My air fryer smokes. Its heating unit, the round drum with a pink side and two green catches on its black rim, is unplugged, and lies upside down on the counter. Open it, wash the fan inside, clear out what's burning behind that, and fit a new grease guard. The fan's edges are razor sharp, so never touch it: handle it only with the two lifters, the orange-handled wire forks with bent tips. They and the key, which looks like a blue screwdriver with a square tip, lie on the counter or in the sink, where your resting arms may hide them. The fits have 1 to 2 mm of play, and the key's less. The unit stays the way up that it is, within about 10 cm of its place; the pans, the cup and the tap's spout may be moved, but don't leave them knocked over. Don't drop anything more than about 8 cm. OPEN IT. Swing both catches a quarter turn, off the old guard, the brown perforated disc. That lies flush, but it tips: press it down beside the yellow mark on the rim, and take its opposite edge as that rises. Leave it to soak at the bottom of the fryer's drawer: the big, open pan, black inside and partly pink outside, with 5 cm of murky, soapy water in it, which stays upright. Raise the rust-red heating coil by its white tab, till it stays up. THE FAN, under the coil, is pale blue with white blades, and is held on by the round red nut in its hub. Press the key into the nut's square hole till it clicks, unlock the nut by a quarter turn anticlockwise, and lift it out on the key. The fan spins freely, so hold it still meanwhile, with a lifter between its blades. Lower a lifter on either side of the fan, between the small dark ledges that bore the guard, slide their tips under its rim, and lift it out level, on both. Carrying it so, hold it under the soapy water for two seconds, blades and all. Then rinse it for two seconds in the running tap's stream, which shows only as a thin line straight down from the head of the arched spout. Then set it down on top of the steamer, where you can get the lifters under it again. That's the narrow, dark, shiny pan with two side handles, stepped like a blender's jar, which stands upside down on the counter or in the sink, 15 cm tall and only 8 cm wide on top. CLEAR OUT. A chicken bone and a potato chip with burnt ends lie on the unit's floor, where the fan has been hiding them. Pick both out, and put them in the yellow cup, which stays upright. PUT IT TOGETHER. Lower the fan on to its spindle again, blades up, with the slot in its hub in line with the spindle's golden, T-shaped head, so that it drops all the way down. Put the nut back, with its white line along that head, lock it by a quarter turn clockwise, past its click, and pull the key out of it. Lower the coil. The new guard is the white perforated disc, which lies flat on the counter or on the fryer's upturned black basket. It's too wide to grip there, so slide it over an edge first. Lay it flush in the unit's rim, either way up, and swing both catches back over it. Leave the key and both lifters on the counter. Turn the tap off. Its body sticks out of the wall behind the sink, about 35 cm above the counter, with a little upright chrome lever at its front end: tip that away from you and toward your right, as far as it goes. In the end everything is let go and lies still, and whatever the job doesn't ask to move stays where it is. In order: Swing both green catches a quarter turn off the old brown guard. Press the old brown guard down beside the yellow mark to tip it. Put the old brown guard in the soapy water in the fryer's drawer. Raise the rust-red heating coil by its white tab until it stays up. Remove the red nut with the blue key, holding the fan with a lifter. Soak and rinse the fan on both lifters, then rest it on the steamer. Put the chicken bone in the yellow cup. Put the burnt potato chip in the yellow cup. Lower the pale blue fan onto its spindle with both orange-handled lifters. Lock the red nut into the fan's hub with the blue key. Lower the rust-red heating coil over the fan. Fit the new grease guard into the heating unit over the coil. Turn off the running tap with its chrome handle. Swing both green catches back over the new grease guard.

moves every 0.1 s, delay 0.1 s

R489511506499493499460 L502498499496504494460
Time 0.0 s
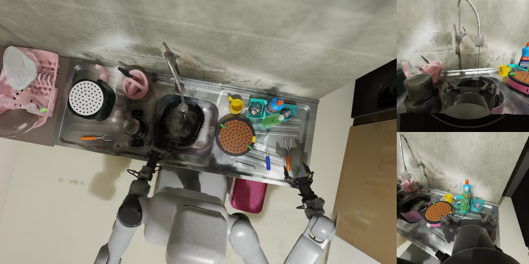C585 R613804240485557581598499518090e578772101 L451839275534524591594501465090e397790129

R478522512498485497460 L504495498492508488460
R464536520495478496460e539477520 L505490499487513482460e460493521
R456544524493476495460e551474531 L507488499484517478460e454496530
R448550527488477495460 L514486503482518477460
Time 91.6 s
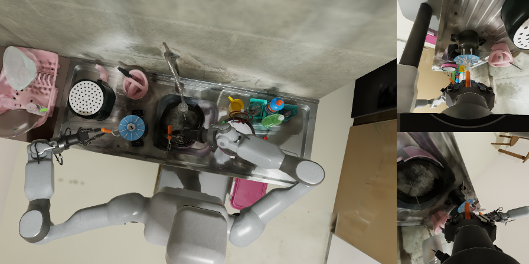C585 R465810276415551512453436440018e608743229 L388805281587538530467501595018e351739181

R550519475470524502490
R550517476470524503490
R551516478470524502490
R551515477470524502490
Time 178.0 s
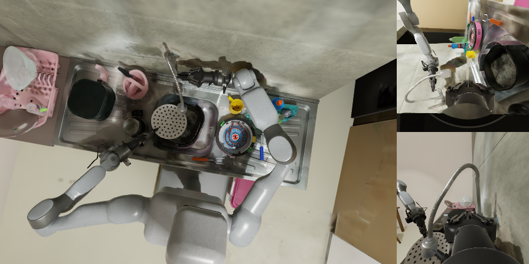C585 R473779342402516511512506599010e582739252 L451827285581523554478597491005e348752190

R517499519502506499491 L571502493498515503496e501508570
R517499519502506499491 L571505491498515503496
R517499519501506499491 L570504492498515502496
R517499519501506499491 L570504492498514502496
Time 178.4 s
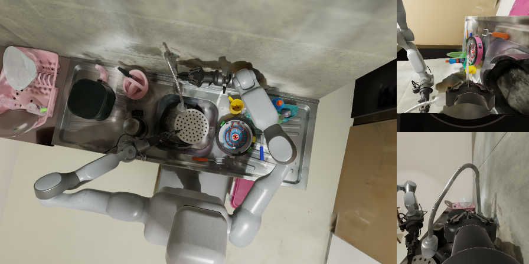C585 R473779342402517511512506599010e582739252 L480829282589529535472596493005e350756217

R517499519501506499491 L569503495499513502496
R517499519502506499491 L569503495499512501496
R517499519502506499491 L568503497499511501496e539526560
R517499519501506499491 L567503496499511501496e542529552
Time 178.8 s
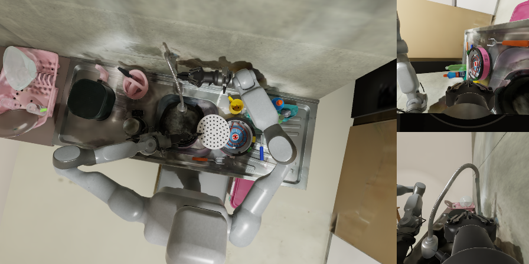C585 R473779342402517511512506599010e582739252 L508830278593532517468595495005e363764246

R517499519501506499491e506504497 L567502496499510500496
R517499519502506499491e507504497 L556507497499508500496
R517498519502506500491 L544512500499506500496
R517499519501506500491 L522521503500503501496
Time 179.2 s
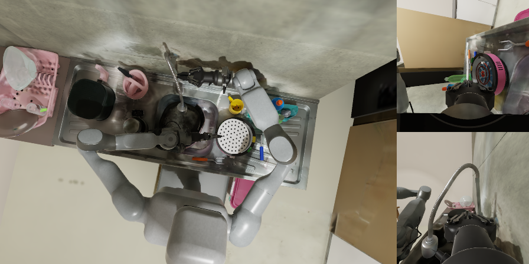C585 R473779342402517511512506599010e582740252 L533832274595532504468595498005e380773264

R517499519501506500491 L509524503e511519503
R517498519501506499491 L500518503e502514497
R517499519501506499491 L500507502
R517499519502506499491 L500499503
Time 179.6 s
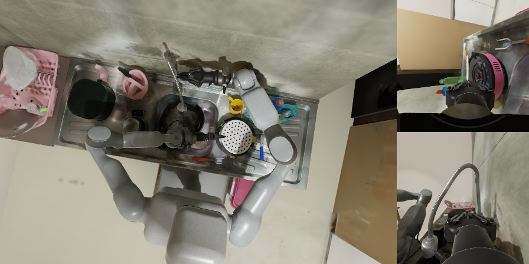C585 R473779342402517511513506599010e583740251 L537840275594533502467594498005e385778266

R517499519502506499491 L500499502
R517499519502506500491
R517499519501506500491
R516499519501506499491
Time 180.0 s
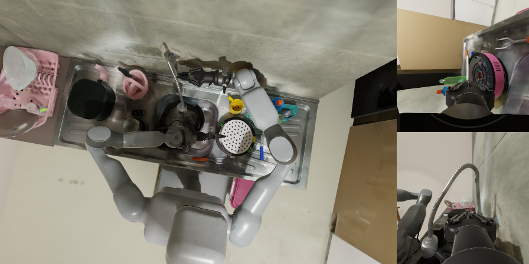C585 R473779342402517511513506599010e583740251 L537839275594533502467594498005e385779266

R516499519501506499491
R516499518501506499491
R516499518502506499491
R512499514501504499521 L500504501
R508500509501503500521 L499507501
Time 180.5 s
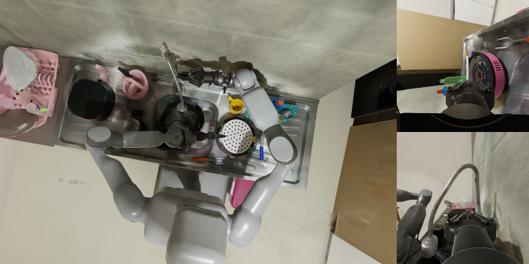C585 R474779342402517512513506599011e583740251 L537839275594533502467594498005e385779266

R504500504500501500517 L499510500
R496501494499498500500 L499511498
R506500494 L499511498
R517498496 L499509498
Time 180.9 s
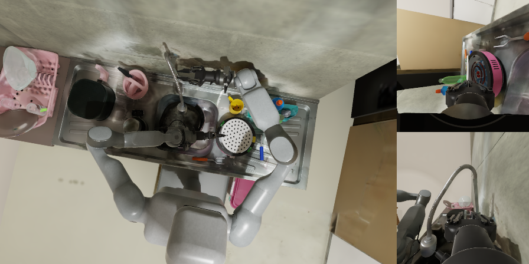C585 R475779342402517512513506599030e583740251 L537842276595533503468595499005e386780266

R528495499 L500508498
R533494499 L501507498
R530495499 L501506498
R526496499 L501505498
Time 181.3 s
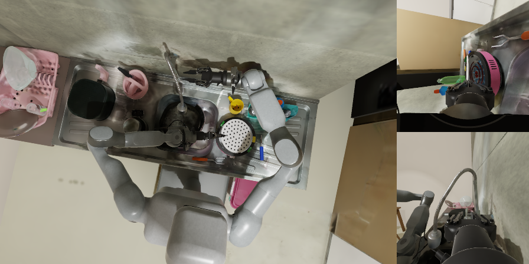C585 R484778341402516511513506599030e587739248 L537844276595533503467595499005e387781267

R515498500 L500504498
R507499501 L500503498
R502500501 L500502498
L500502498
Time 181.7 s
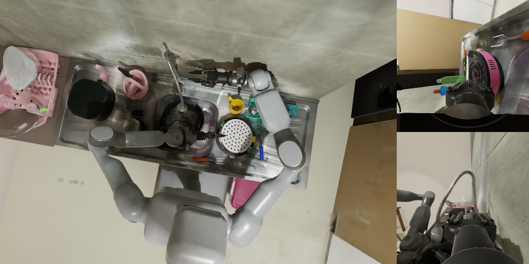C585 R488777340402516512513506599030e590739247 L537845276594533502467595499005e387781267

L500502498
L500502498
hold
hold
hold
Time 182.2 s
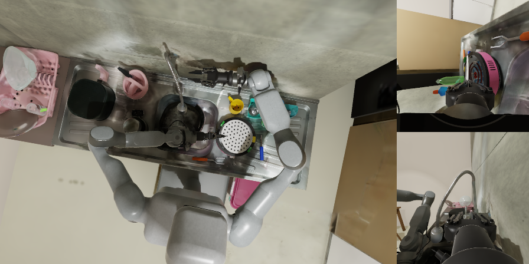C585 R489777341402517512513506599030e590739246 L537846276594533502467594498005e387781267

hold
R510507491498501498470 L499501500500500506530
R519514481496501495470 L498502500499500512530
R533523470492502492480 L499504500499501518524
R541527464491502491500 L499509500500501522507
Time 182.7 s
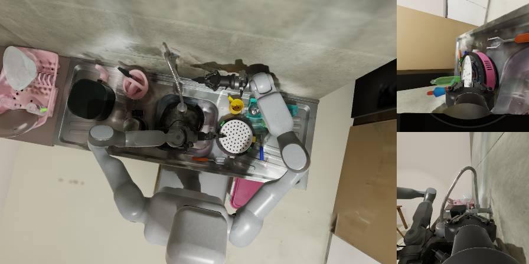C585 R493781335403522512514510598000e594737242 L536848275589545502455589497029e389778269

R546530459490502490500 L500508500500501521500
R547531458489503490500 L500508499500501518500
R547530457489503490500 L497502501500501511500e512495508
R547530457490503489500e528497462 L494497502500500506500e500498501
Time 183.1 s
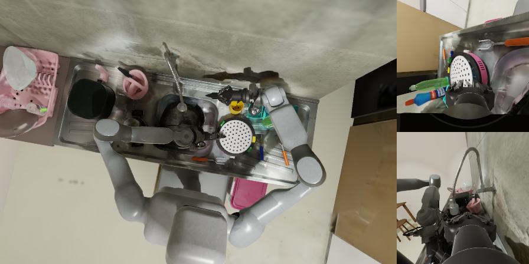C585 R510794319408538510519523595000e605732230 L535853275573568501432573498033e396773275

R546530457490502489500e525500463 L491496502500499503500
R545528457490503491500 L492495498
R545530457489503490500 L488492500500500501500
R545531457489502490500 L486491501
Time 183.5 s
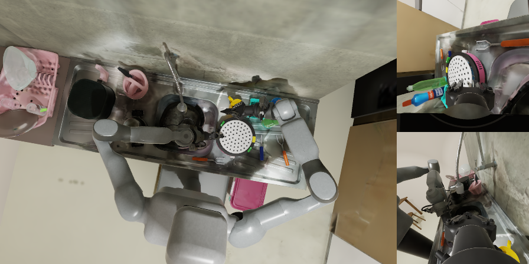C585 R528808301416554505527533590000e614731216 L531852275570571501429570498033e395771274

R544530458490502490500 L483487500
R545531457490503490500 L480485499
R544530456489503490500 L487489499
R544530457489502490500 L496495499
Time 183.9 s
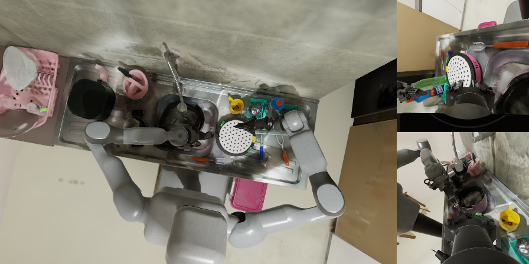C585 R546821284425566498535542584000e618730204 L525848276570572501428570498033e389768272

R543531457490502489500e509505475 L500498499
R543532457490503489500e508505476
R539529459490503491500
R539528461490502491500
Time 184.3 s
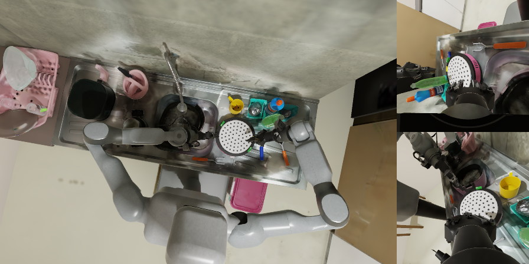C585 R564834266437577489545548575000e621731195 L524847275570572501429570498033e388768271

R530522469492501493500
R522517476494501495500
R511509488497501497500e498492500
R503503496e497492502
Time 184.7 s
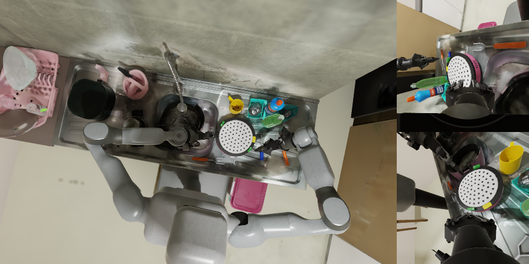C585 R575843255444580482551551569000e622731192 L524847275570572501429570498033e388768271

hold
hold
hold
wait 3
R494511498 L504500512500494503467
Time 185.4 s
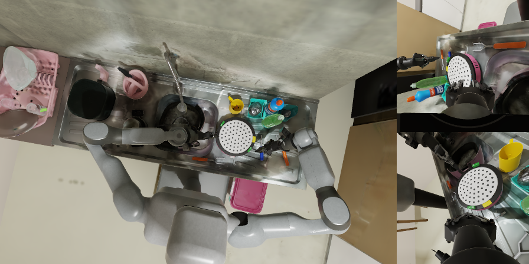C585 R576843254444581481551551569000e622730193 L524847275570572501429570498033e389768272

R488522496 L507501524499487505467
R489528494 L513500535500483505477
R494527496 L513502541500480506500
R495518500 L513503538499481506500
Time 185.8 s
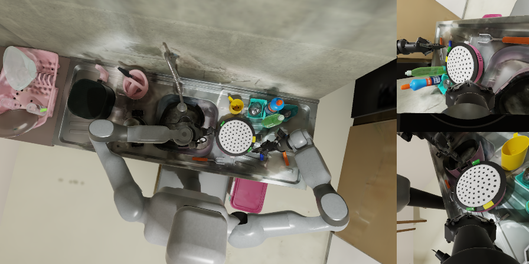C585 R572851254444581482551551569000e621732196 L527847285563576513426565483000e395768275

R493509503e495496515 L512505535499483505500e529512511
R490502506e494493515 L507511526500488504500e521515506
R490501505 L505517515500493502500
R491501507 L503520505500497501500
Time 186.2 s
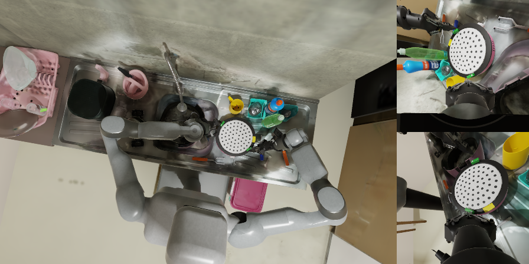C585 R569854255444581482551551569000e620732201 L532850297554580525427560467000e405772279

R491501509 L503518501
R495501510 L505513496
R498501511 L508506496
R501501507e494494511 L510502495
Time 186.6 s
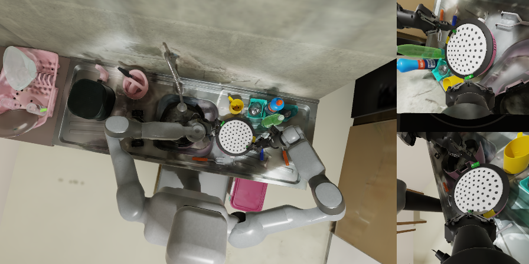C585 R566854258444581481551551569000e619731205 L534855297554580526427559466000e408775279

R501501503e494493508 L510503494e509511500
R502492498 L509503492e508512499
R501482496 L508502490
R507473499 L505502490
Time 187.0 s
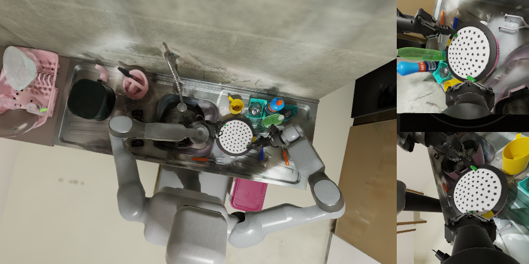C585 R566853259444581481551551569000e617728206 L537855295553580526427559466000e411778280

R514469503 L504502489
R518471508 L502502492
R518475509e495483496 L501502495e500509497
R512487505e494486501 L500494500e499506498
